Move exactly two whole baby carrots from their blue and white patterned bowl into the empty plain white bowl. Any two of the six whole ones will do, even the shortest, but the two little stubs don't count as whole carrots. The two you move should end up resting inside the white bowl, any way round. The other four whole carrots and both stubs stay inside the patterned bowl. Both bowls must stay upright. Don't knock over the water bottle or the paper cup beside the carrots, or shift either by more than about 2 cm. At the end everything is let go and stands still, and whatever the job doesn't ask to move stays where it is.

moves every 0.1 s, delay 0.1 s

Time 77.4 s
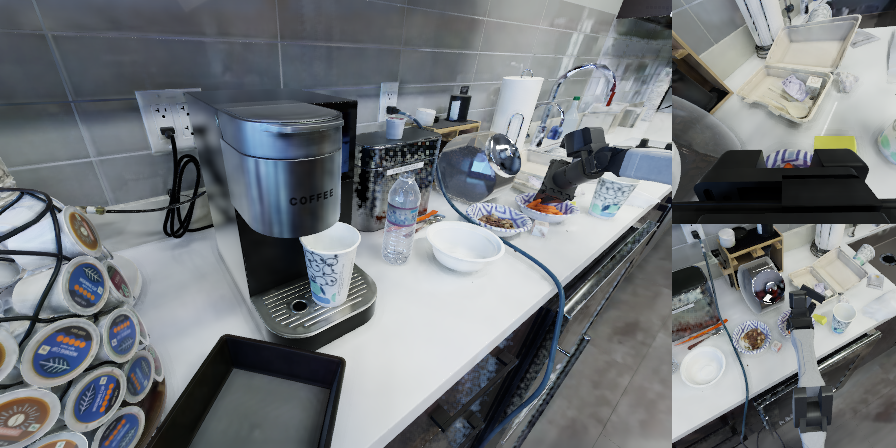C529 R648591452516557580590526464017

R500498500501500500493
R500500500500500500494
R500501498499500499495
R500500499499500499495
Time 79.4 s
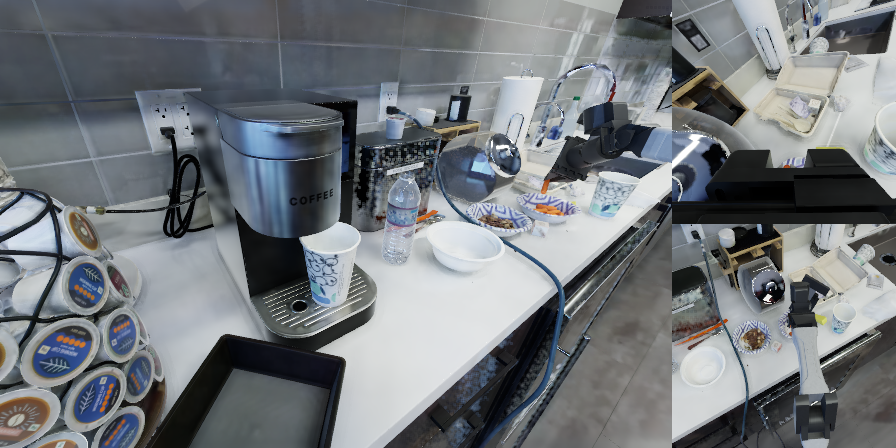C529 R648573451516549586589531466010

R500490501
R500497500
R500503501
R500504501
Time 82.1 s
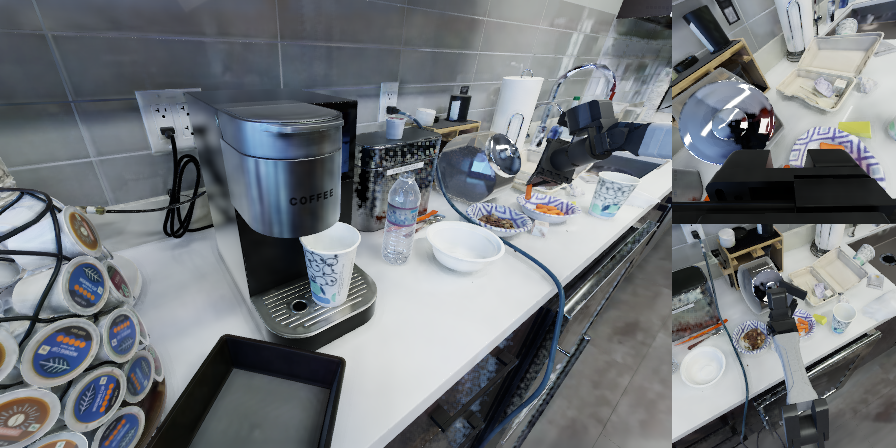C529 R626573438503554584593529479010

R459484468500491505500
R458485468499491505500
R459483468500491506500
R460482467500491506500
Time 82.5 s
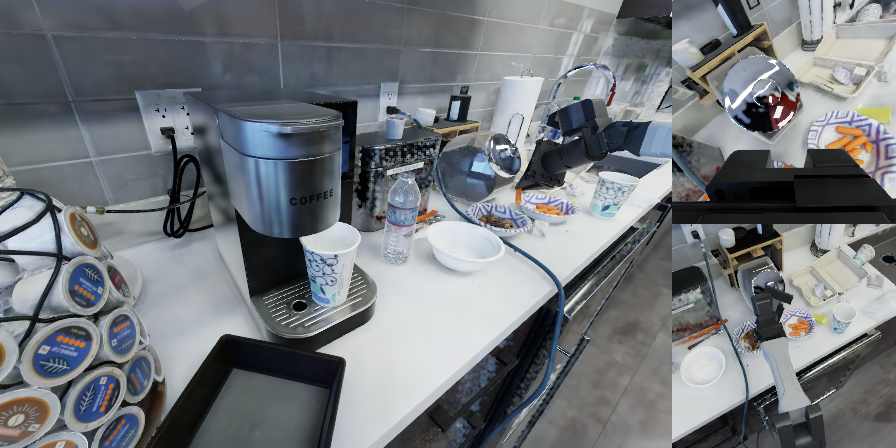C529 R614573430494556583594530486010

R460482466499491506500
R460482467499491506500
R460484466499491505500
R460486465498491505500
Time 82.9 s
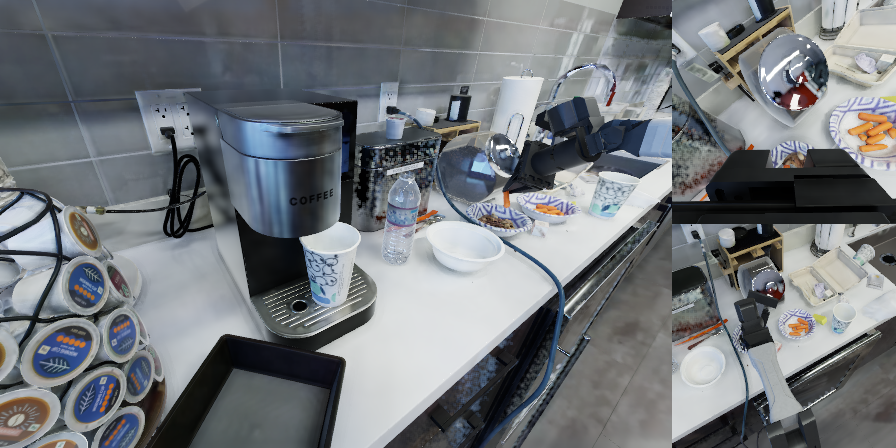C529 R603572424487557581595532493010

R461487465498491505500
R461486465497491505500
R463485465497491505500
R462482466498491506500
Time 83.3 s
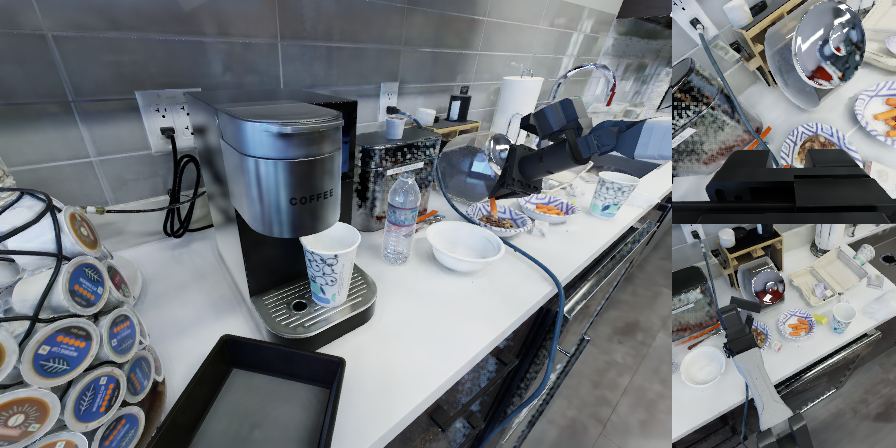C529 R589574414478561576595532501010

R462478467500492506500
R462477466499492506500
R463477465499492506500
R463474466500491507500
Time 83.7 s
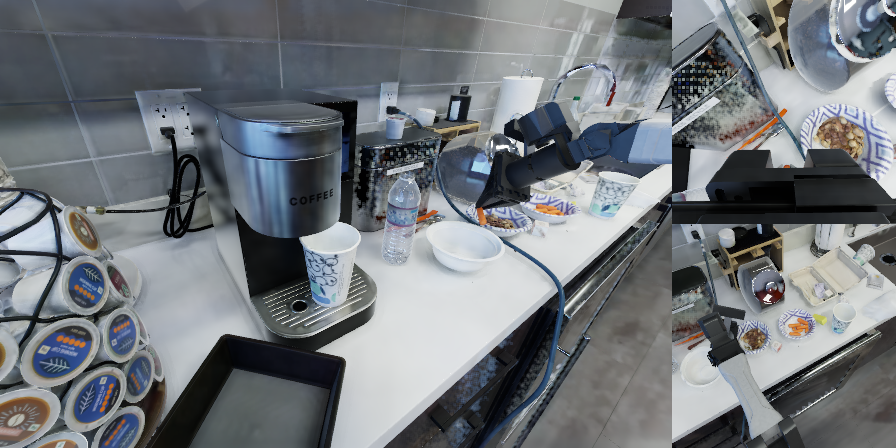C529 R579575405472563572594533507010

R463478467499492507500
R465482466498492506500
R467491469497493505500
R469503471496493503500
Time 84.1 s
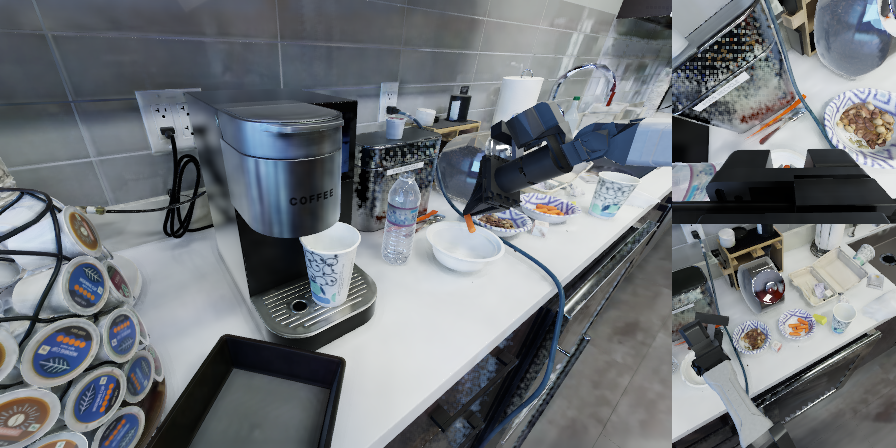C529 R566575395465565567593535515010

R477514479494495501500
R484523486494497499500
R489528492493498498500
R493529494494499498500
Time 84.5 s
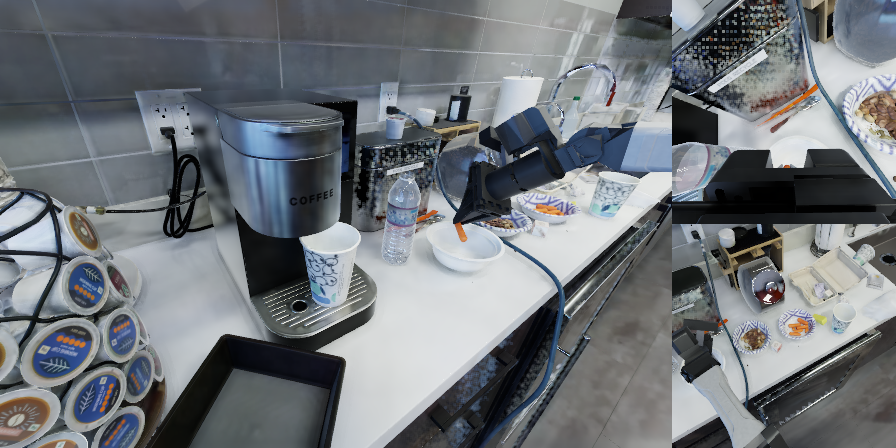C529 R561578390463567564592534518010

R493523495495499499500
R494518495496499500500
R494516495496499500500
R494515495496499500500
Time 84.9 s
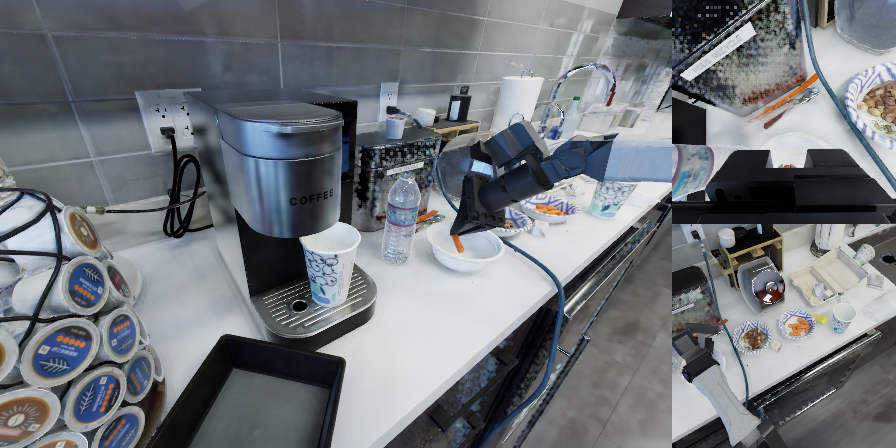C529 R561584390465571562593532517010

R494515495496499500500
R494514495496499500500
R494513494497499500500
R494511495497499501500
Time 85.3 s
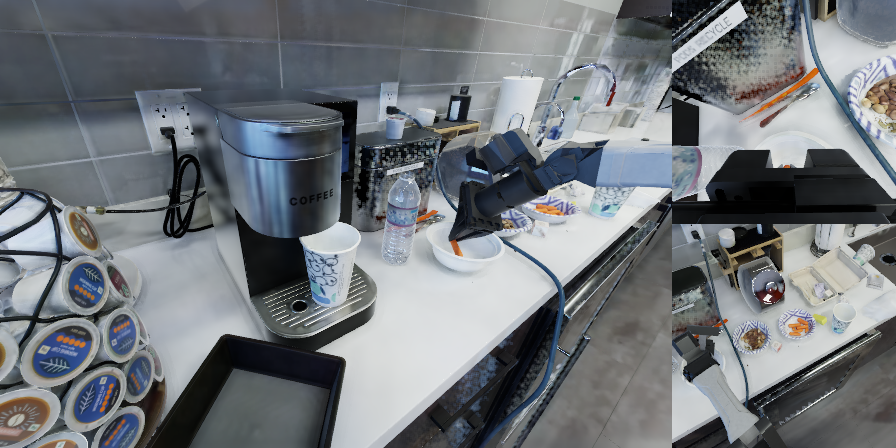C529 R561588390466572560594530516010

R494508494497499501500
R494508494497499501500
R494508494497499501515
R494507495497499501515
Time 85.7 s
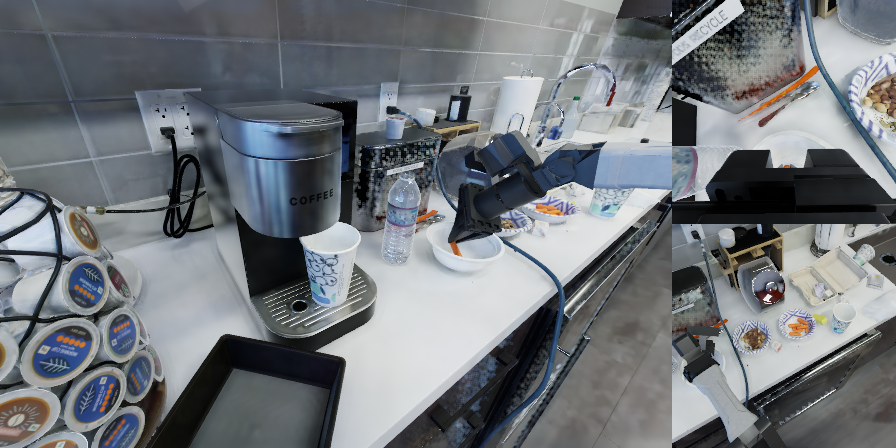C529 R561589390467573560594530516016

R494506494498499501508
R494504495
R496502496
R498502498
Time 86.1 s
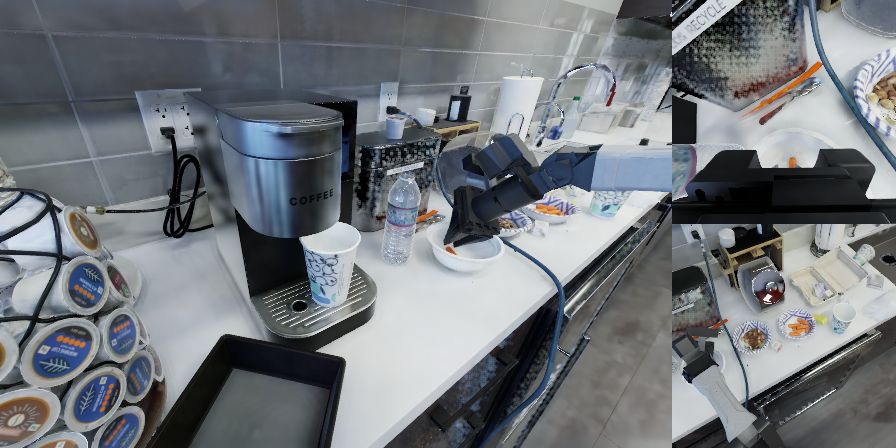C529 R560590389466573559594531516024

hold
R501502501
R501502501
R501502501
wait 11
R501488499501500502500
R501476499503500504500
R502461499505500506500
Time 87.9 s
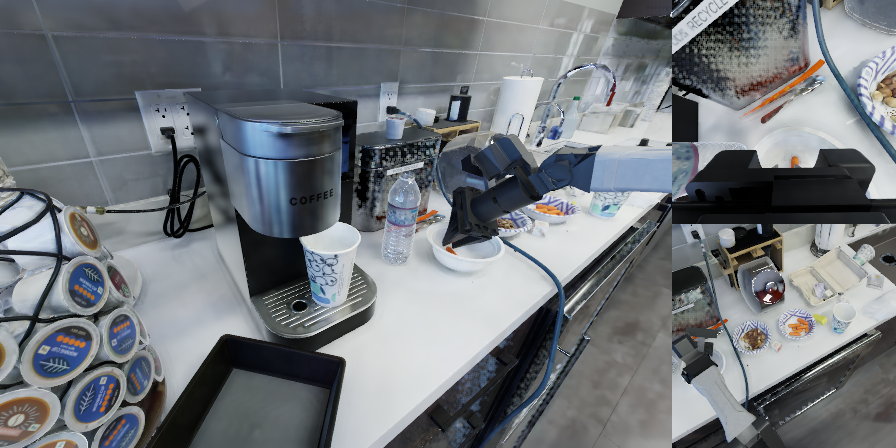C529 R559590389465573558593532516024

R502446498507500508500
R503431497509500510500
R505419497511499511500
R514423503512497508500
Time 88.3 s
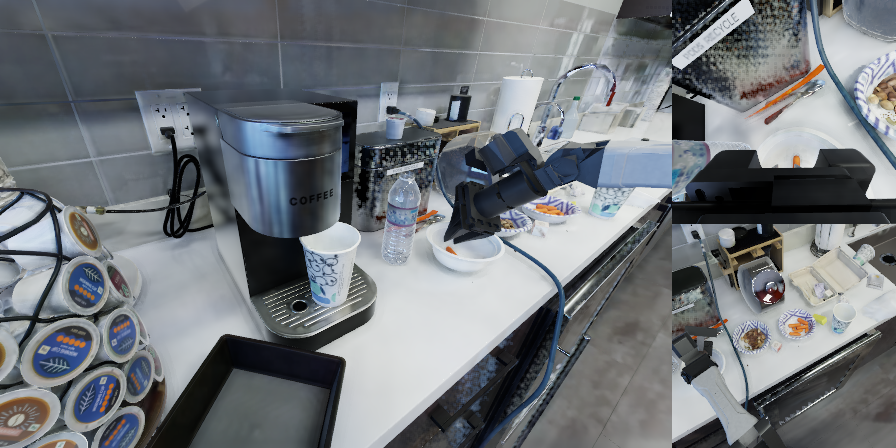C529 R559582389462570561592535518024

R523433510511494503500
R533452519510492497509
R539462525510490494509
R539466526511489492500
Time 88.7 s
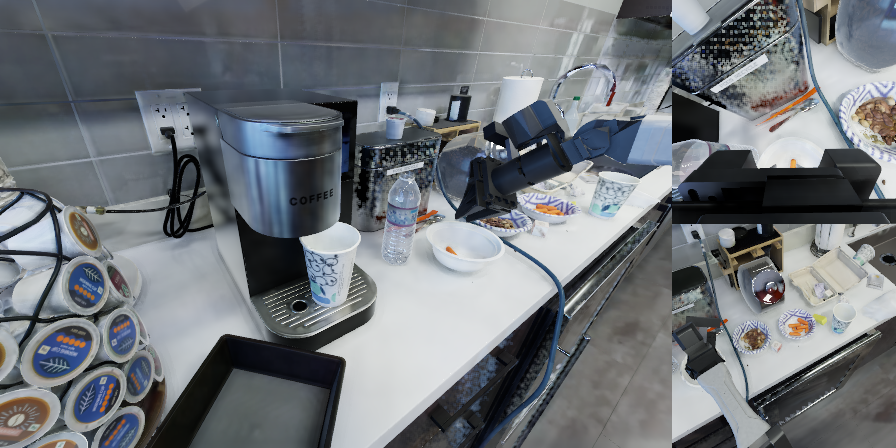C529 R566574392460567562592533523032

R536469524511487491500
R534473523510486491500
R533479522509485491500
R534486523508485490500
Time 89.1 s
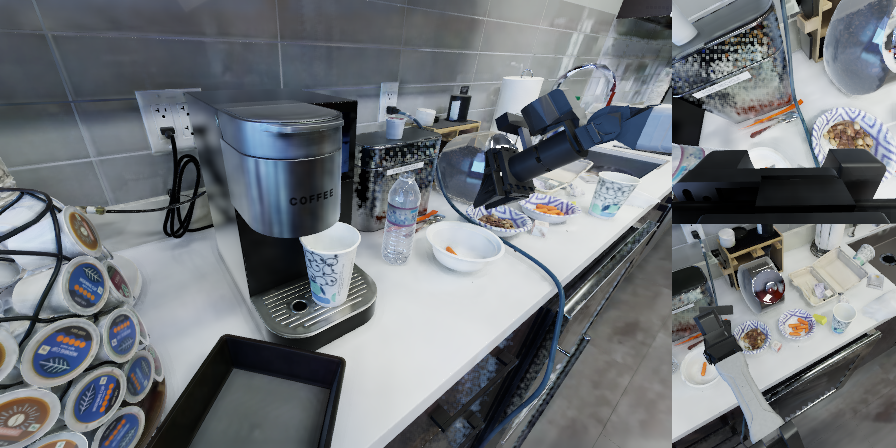C529 R580571402461567563591521535033

R535492523507485489500
R535497522506485489500
R535497522506485489500
R535495521507485490500
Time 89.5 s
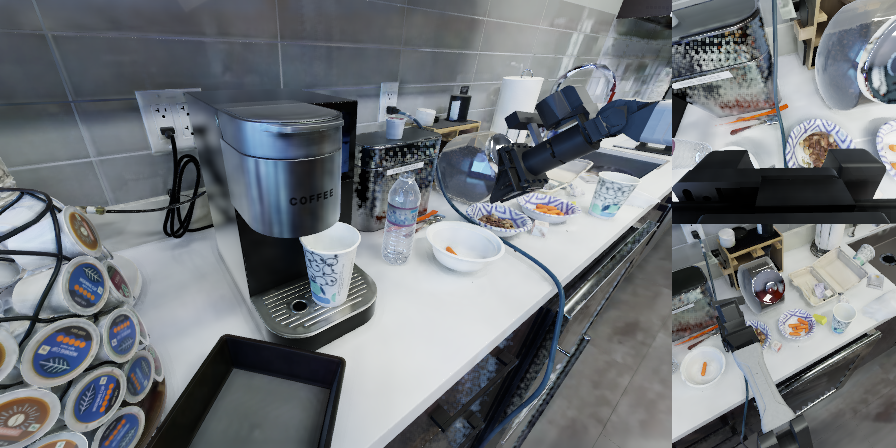C529 R593573409461570560588510546033

R536493521507485490500
R537492520507485490500
R537492521508485491500
R537492520508485491500
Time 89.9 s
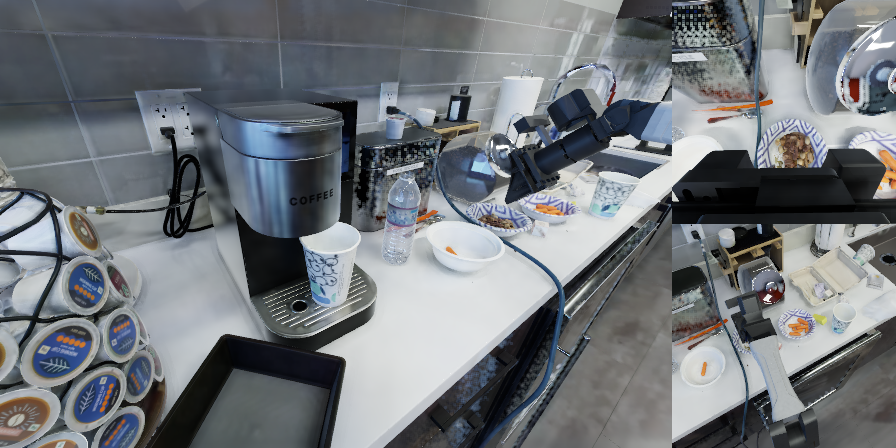C529 R605574416461572557583500556033

R538493518507485491500
R538492518508485491500
R538492517508485492500
R538492516508485492500
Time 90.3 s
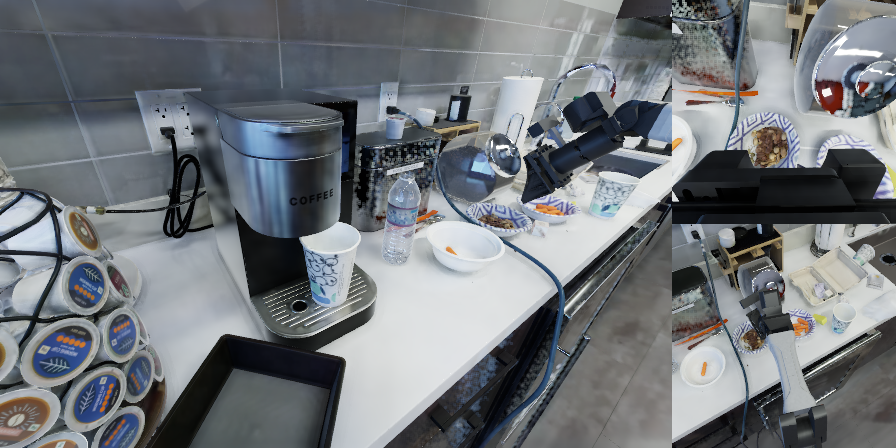C529 R619576421461573555575491565033

R538492516508484492500
R539492516509484492500
R537491515509485493500
R525490510507488495500
